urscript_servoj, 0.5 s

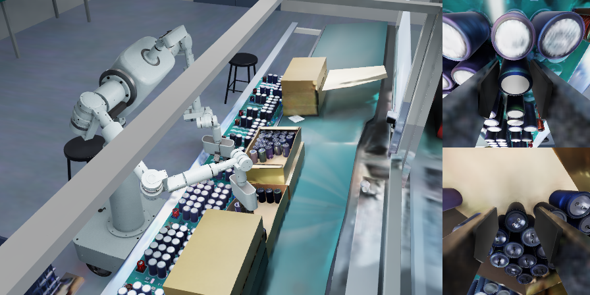R joints 9 68 28 -75 51 88 -3, 591 -236 119, 18 0 -98, 72 -68 13, 45. L joints -142 -98 156 -100 -1 126 24, 333 142 64, 1 25 -97, -100 -1 -1, 34. Camera 928 -1468 1339, -29 77 -56, 94 35 0
servoj([0.1509, 1.1813, 0.4917, -1.3089, 0.8906, 1.5347, -0.0549]) # right
rq_move(125) # right
servoj([-2.4735, -1.7189, 2.7270, -1.7486, -0.0131, 2.1960, 0.4178]) # left
rq_move(155) # left

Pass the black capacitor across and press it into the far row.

servoj([0.1262, 1.1898, 0.4855, -1.2715, 0.8732, 1.4919, -0.0721]) # right
servoj([-2.4454, -1.7319, 2.7042, -1.7343, 0.0381, 2.1789, 0.4607]) # left
rq_move(186) # left
